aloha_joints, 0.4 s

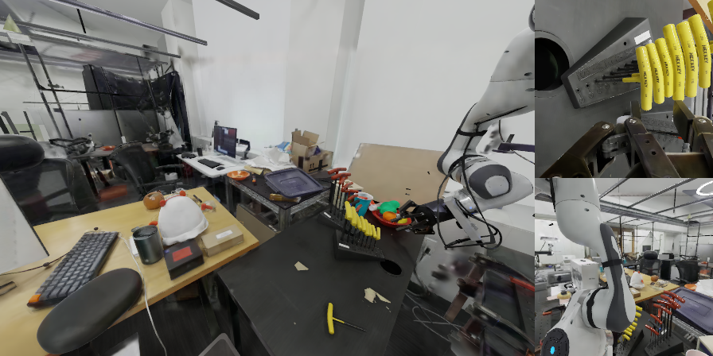R joints -36 40 -12 -134 99 122 -66, 398 -223 159, 67 41 -62, 66 7 75, 31. Camera 323 526 565, 70 -62 -36, -66 -75 1
[-0.622, 0.692, -0.209, -2.343, 1.732, 2.136, -1.147, 0.37]

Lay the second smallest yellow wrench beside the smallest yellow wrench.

[-0.622, 0.699, -0.213, -2.341, 1.765, 2.134, -1.186, 0.36]
